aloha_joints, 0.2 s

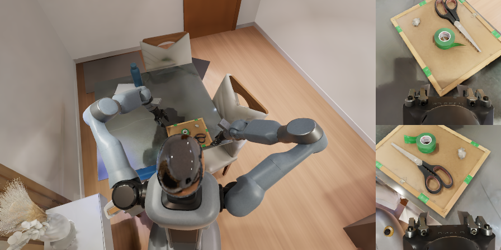R joints 71 44 -128 114 93 -20 -8, 440 -167 58, 23 36 -91, 84 -54 0, 56. L joints 125 63 -61 -70 -65 -9 56, 554 149 66, -7 -40 -91, -97 26 -4, 55. Camera -192 -31 1198, 55 3 -83, 4 -100 0
[2.188, 1.101, -1.058, -1.223, -1.126, -0.163, 0.982, 0.53, 1.234, 0.774, -2.239, 1.988, 1.628, -0.352, -0.148, 0.54]

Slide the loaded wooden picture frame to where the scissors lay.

[2.200, 1.094, -1.057, -1.206, -1.121, -0.187, 0.989, 0.54, 1.234, 0.774, -2.239, 1.988, 1.628, -0.352, -0.148, 0.54]
